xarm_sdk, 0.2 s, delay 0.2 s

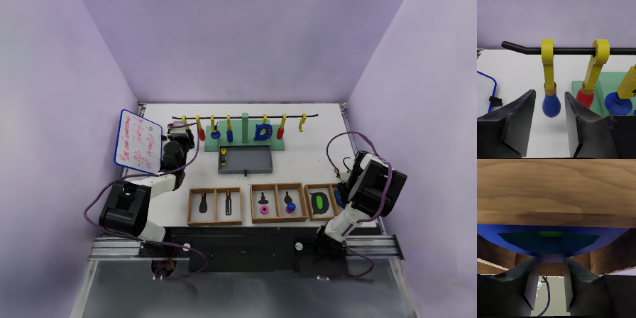R 136 -446 29, -33 0 -94, 2 -100 -1, 26. L 436 238 190, 100 0 0, 0 -100 0, 36. Camera -165 7 950, 52 1 -86, 0 -100 -1
right.set_servo_cartesian([135.9, -445.7, 29.2, -179.3, 19.4, 1.5])
right.set_gripper_position(249)
left.set_servo_cartesian([436.3, 238.5, 190.1, -44.8, -89.7, -134.9])
left.set_gripper_position(350)

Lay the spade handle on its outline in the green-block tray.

right.set_servo_cartesian([137.1, -446.5, 20.3, -179.6, 18.9, 1.4])
right.set_gripper_position(0)
left.set_servo_cartesian([436.3, 238.4, 190.0, -40.6, -89.7, -139.0])
left.set_gripper_position(349)
